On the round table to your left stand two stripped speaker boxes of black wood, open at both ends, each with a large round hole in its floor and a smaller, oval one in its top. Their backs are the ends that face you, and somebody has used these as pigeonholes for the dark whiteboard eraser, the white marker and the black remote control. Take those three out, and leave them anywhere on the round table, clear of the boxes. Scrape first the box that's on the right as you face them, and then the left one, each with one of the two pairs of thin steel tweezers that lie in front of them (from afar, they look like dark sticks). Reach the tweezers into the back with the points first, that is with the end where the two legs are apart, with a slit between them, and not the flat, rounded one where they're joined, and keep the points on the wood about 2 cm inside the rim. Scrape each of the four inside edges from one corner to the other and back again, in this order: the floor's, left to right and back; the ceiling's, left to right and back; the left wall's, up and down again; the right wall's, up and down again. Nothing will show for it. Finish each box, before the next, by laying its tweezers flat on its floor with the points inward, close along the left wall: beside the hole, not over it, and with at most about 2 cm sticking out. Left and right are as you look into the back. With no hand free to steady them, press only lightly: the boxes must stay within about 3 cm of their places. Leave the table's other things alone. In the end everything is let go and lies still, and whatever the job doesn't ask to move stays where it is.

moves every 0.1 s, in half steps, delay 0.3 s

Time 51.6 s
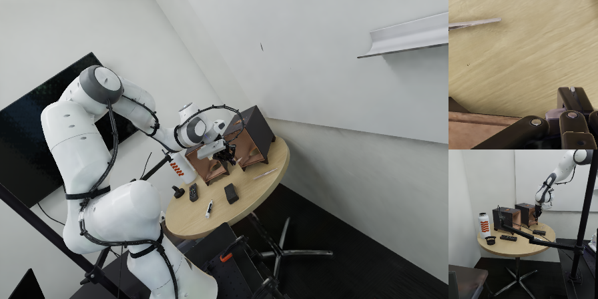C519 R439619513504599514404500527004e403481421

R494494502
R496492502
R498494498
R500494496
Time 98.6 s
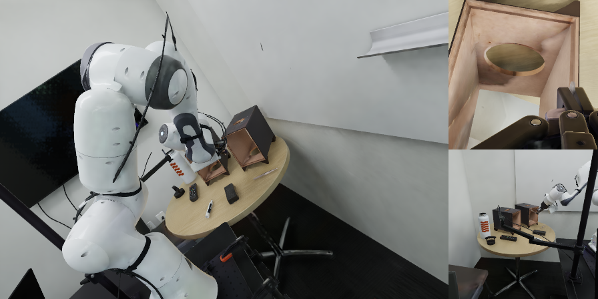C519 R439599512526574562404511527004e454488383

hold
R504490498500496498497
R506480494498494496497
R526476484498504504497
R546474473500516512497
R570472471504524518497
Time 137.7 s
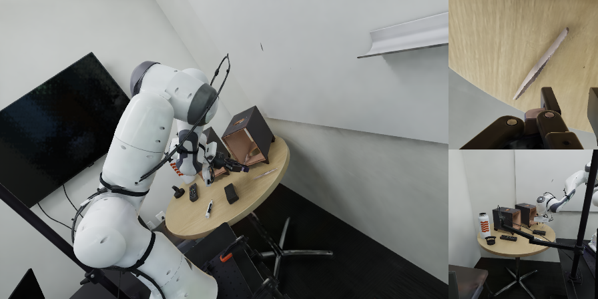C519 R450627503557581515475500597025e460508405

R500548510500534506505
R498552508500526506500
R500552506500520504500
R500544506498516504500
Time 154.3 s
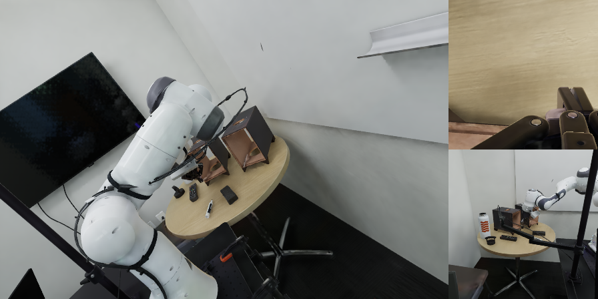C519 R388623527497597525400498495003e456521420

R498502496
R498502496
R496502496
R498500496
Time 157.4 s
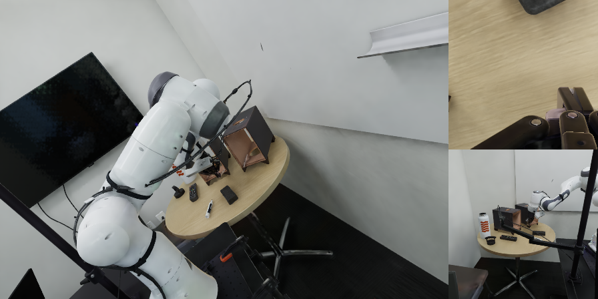C519 R412627524505596526401501516004e461519412

R406520515502480506497
R428518513502484506497
R436518517502486504497
R444516521502486504497
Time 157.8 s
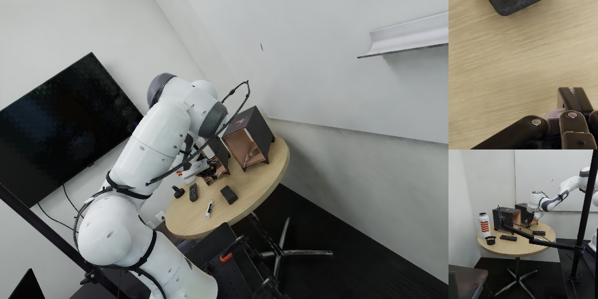C519 R405628525504597526401501511003e459519414

R446516523502486504497
R458516523502488504497
R462516521502490504497
R466514519502492504497
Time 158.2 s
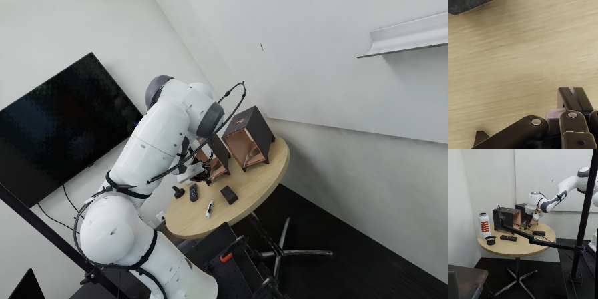C519 R396628525503597526400501504003e456520418

R466514517500492506497
R466514517500492506497
R466514517500494506497
R470512516500494506497
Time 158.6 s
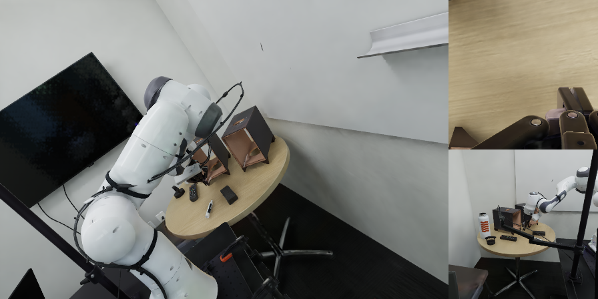C519 R392628525502597526400502500003e455520420

R470512512500496504497
R470510510500496504497
R474510510
R478510510
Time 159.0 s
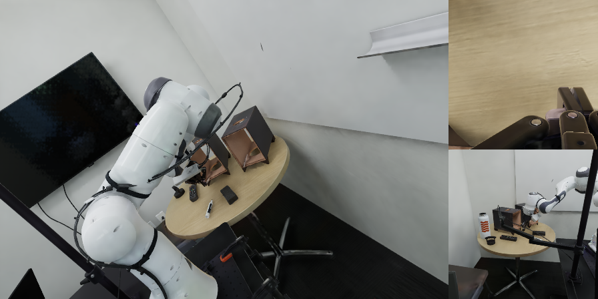C519 R390629525501597526400502498003e454520421

R484510510
R486510510
R486510510
R488508510
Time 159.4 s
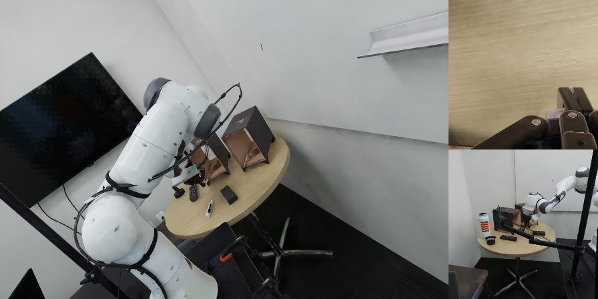C519 R388629525501597526400502497003e453520422

R492506508
R496504504
hold
hold
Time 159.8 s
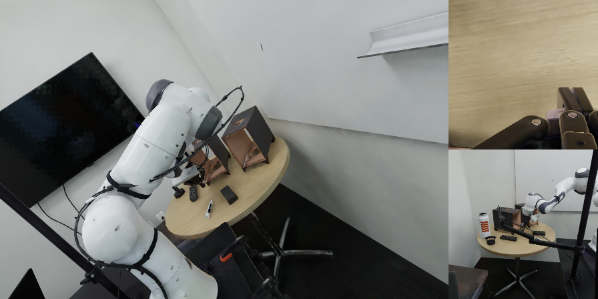C519 R387629526500597526400501497004e454522422

hold
hold
hold
hold
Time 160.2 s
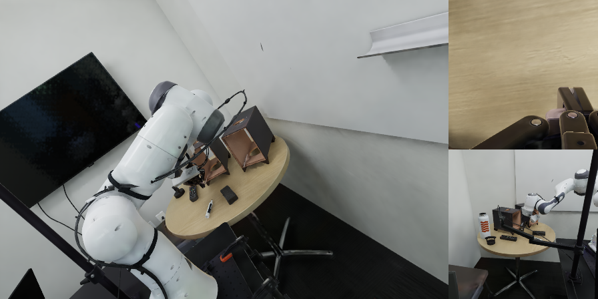C519 R386630527499597526400500497003e454524422

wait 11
R518486496504500500497
R534472493508502500497
R542448495522506500497
R544428495536508499497
R526422494546512499497
R506424490550514499497
R490426488548514499497
R482426492548512499497
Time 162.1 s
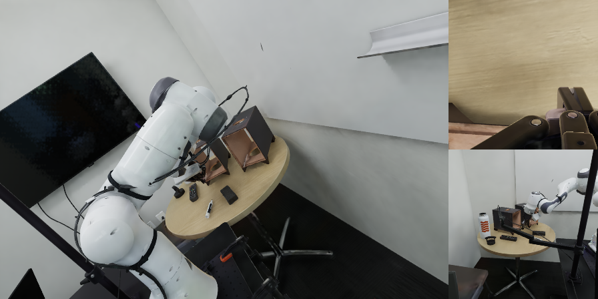C519 R391624528499593537400500497003e458522417

R484416496540504495497
R490408498532498492497
R498414498520494490497
R506422500512492488497
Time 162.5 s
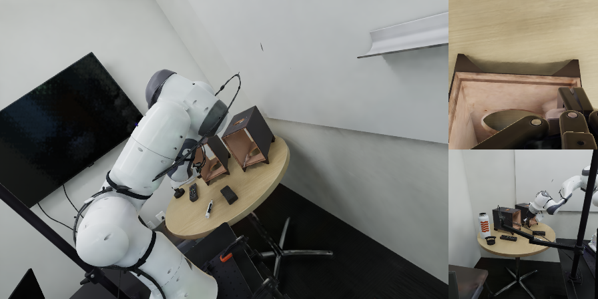C519 R390615527502581558400502501003e461517410

R510440500506492490497
R510454500504494490497
R510470498500496494497
R508480498
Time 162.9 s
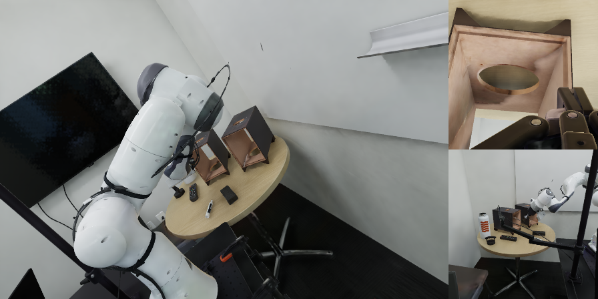C519 R388605527503575566400506498003e461512407

R506484500
R506486500
R506486500
R506488502
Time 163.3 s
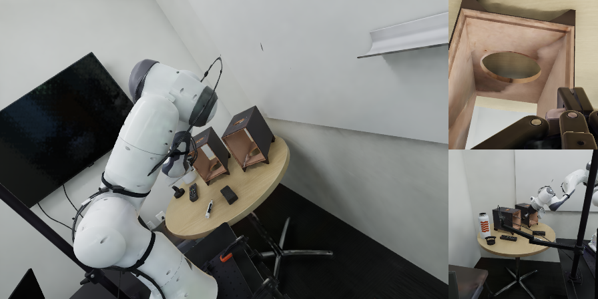C519 R389601527504574567401510495003e459508406

R504490502
R502494502
hold
hold
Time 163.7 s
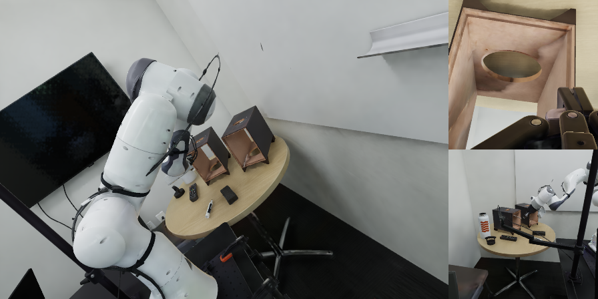C519 R389600527504575566401510495003e458506405

hold
hold
hold
hold
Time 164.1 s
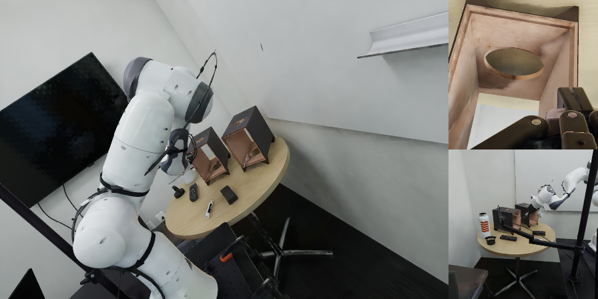C519 R389599527504575567401510495003e458505405

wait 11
R502494498500498498497
R506486496500494496497
R522484492498504508497
R538484487496514520497
R564478489494522528497
R582476493494528532497
R588472499496530530497
R590470505496530530497
R574472507498526524497
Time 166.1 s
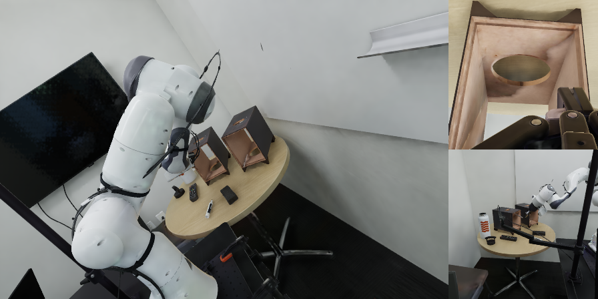C519 R394599526502577564400501502003e460505401

R560474507498522520497
R532482512502512510497
R512488516506504504497
R488492506506492486497
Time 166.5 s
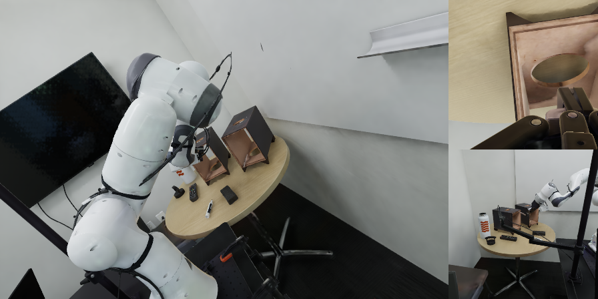C519 R406597526501579562402489516003e464506394

R474494498506484470497
R452494499505476464497
R438492499505472462497
R434490503507470460497
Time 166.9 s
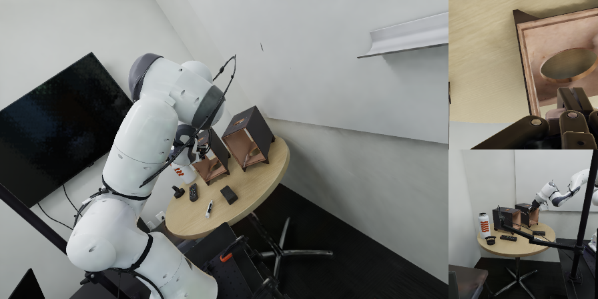C519 R409596526501579562403487519003e464507393

R438488507507470460497
R448488509509474462497
R458486513509476464497
R478492512508484474497
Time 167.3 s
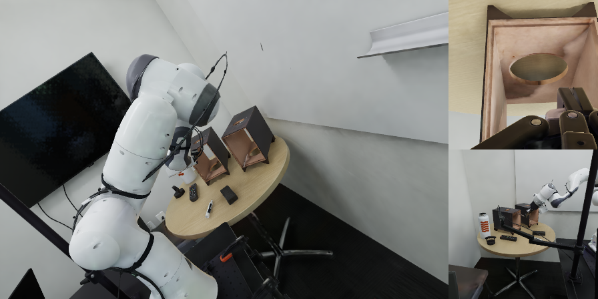C519 R397597526502577564400498505003e461506399

R492496510506490484497
R510512514504498496497
R522528520504502504497
R530554516496502508497
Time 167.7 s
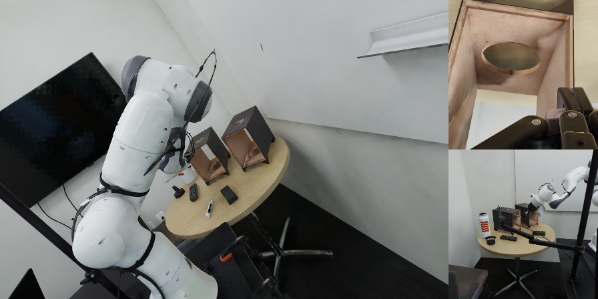C519 R388596527503575566400508495003e458504404

R530574510488498512497
R526578506484496514497
R520584506478492512497
R514580508476490510497
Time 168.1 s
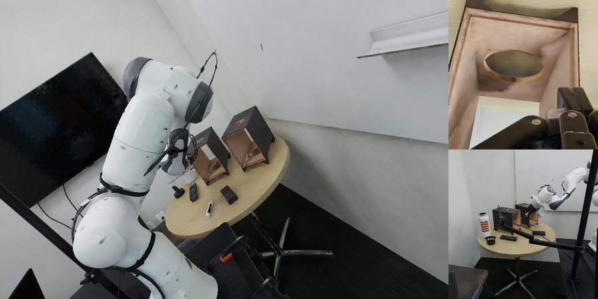C519 R390601527503576565400507496003e458505405

R508574510478488508497
R502556512484488506497
R496548512488488502497
R492540510490490500497
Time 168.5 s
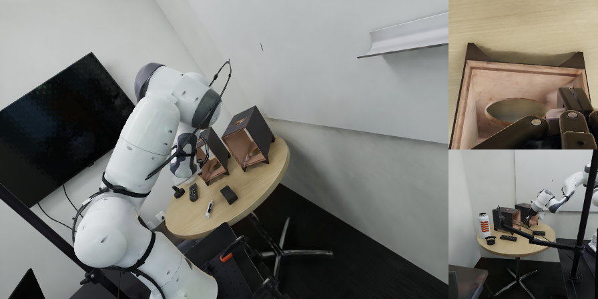C519 R394613526497582557400500496003e460511407

R490534508490492498497
R490530506490492496497
R494528506492492496497
R498526506492494494497
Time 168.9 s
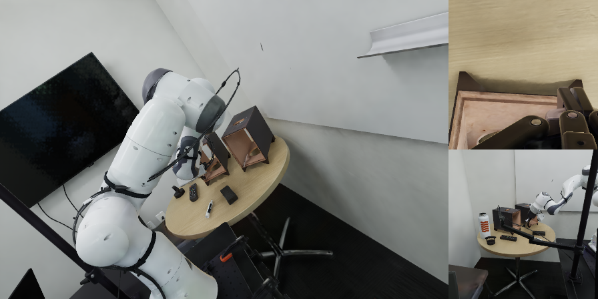C519 R394620526494586551400497493003e460516410

R502522504494494494497
R502522502494496492497
R502524500494496492497
R502522500494496492497
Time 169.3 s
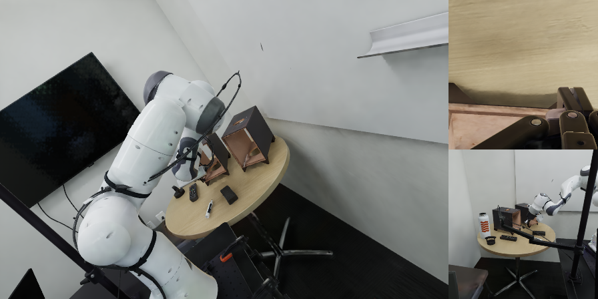C519 R392623526493588548400496492003e459517413

R504518500494496494497
R506512502496496494497
R508510504496496494497
R508510502498496494497
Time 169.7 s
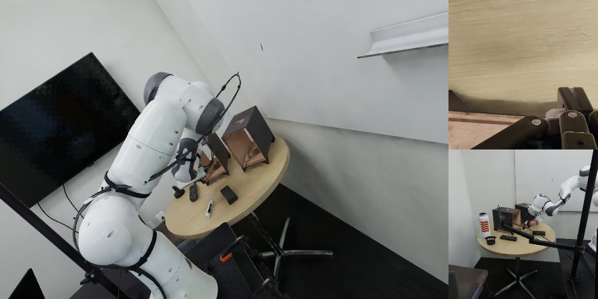C519 R391625526494589546400498492003e458517414

R506510502498496494497
R504508502
R502506502
hold
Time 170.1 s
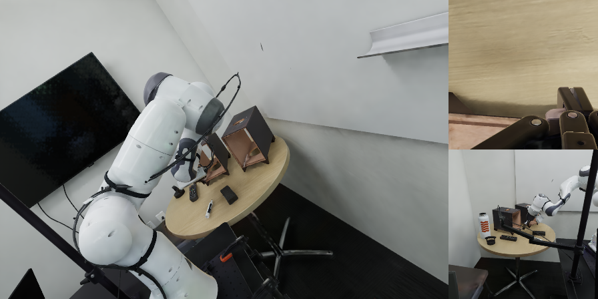C519 R391626526495589545400499491003e458517414

hold
hold
hold
hold
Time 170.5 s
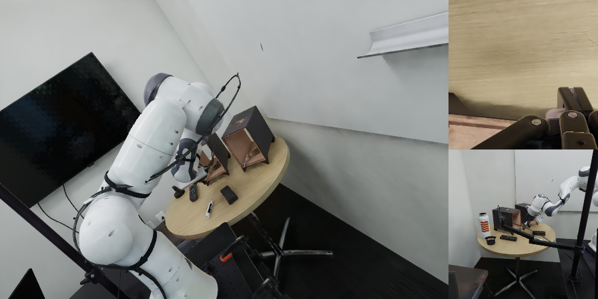C519 R392626526496589545400500490003e458518415

R490520508498504502497
R478540514496506502497
R470542516496506502497
R462536515498506502497
R466522511500506502497
R474512508500506502497
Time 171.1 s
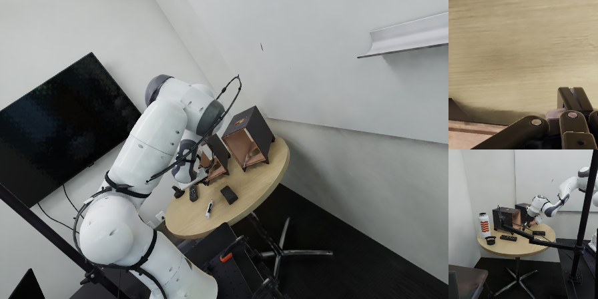C519 R391629527496590543400500490003e457519417

R494488494502506498497
R508468478504506494497
R506444476506506498497
R502418474506506502497
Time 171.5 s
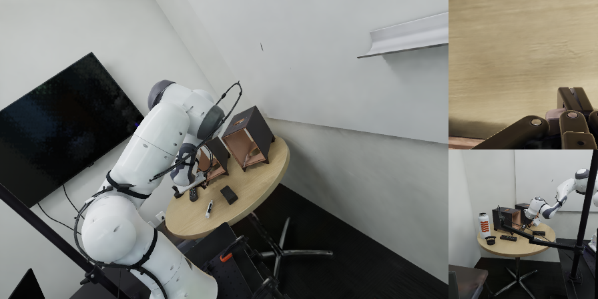C519 R386633528496591542400500491003e455522420

R502394474510504502497
R502382474512504502497
R504378474514504500497
R506378474516504498497
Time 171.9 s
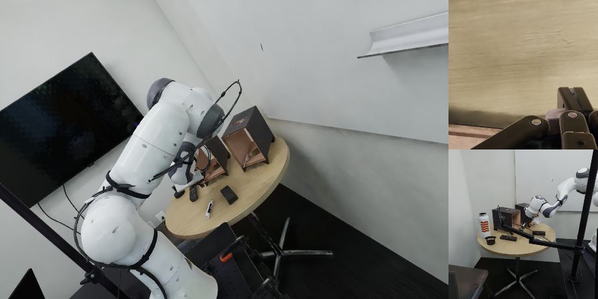C519 R385628528495590543400499491003e456520419

R506380474516504498497
R506384474514504498497
R506396474514504498497
R506406476512504498497
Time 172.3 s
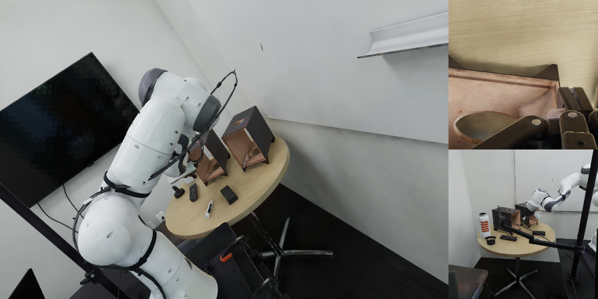C519 R385611528494587549400498491003e458513413

R506430476510504498497
R506448478508504498497
R498480492506504500497
R488504506506502504497
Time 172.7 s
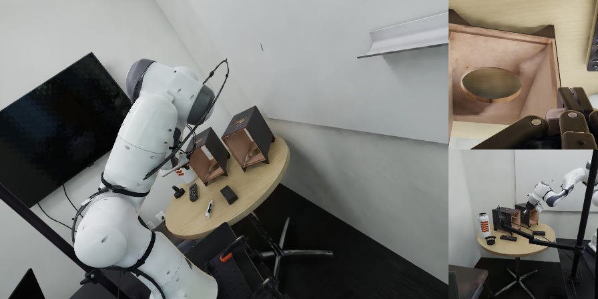C519 R385597528494584554400499491003e458506407

R488536508502504504497
R492564512498504500497
R492552512
R492558514498504502497
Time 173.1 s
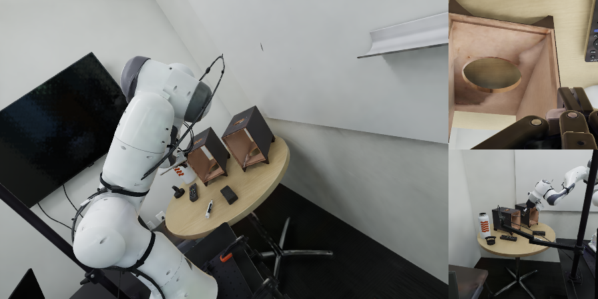C519 R384595527494583555400499491003e457504406

R492564512498504502497
R494558510
R494568510496502502497
R494574510496500502497
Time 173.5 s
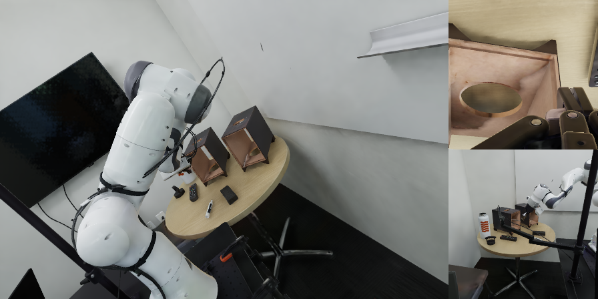C519 R384605527496586552400500491003e455507411

R494562512
R494562512498498500497
R496556512498498500497
R496550510498498500497
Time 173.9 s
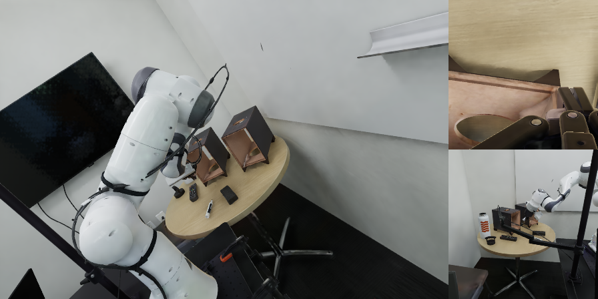C519 R384616527496588548400500492003e455511415

R496544510498498500497
R496528510
R498522508
R500520504500498500497
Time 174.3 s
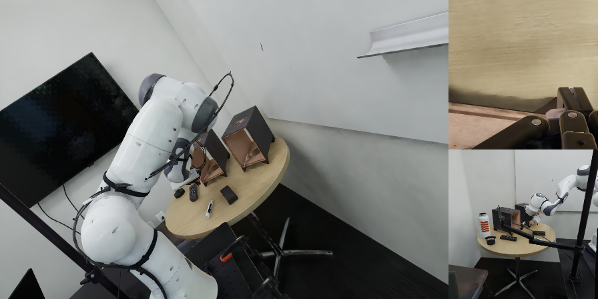C519 R383624527496589545400500492003e454516419

R502520502
R502520502
R502518502500500500497
R504514500
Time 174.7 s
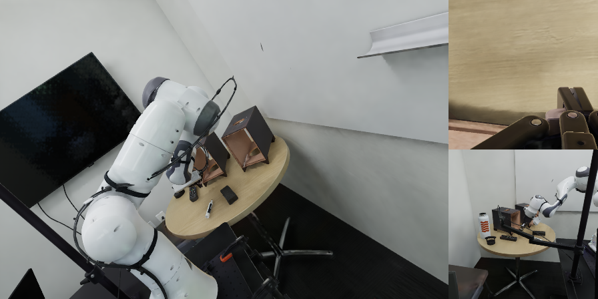C519 R383629528496590543400500491003e454519421

R506510498500500500497
R504506498
hold
hold
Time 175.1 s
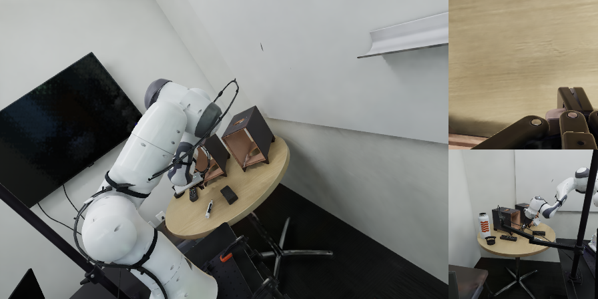C519 R384631527496591541400499492003e454520421

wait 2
R518486492500510496497
R532472482498520494497
R554462479500534496497
R570454477500546496497
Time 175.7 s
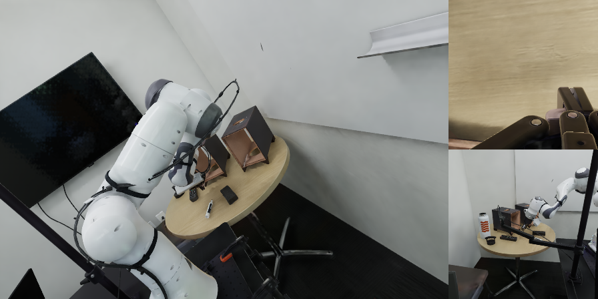C519 R384632527496591541400499492003e454521421

R586468477504550496497
R594486477508550494497
R582498479508542494497
R568508483506534496497
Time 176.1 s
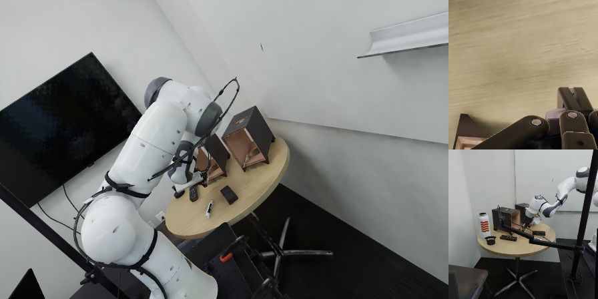C519 R391630527502591541400500506003e455519419

R546508487504520502497
R532504494504508504497
R524502500504504504497
R520502504504502506497
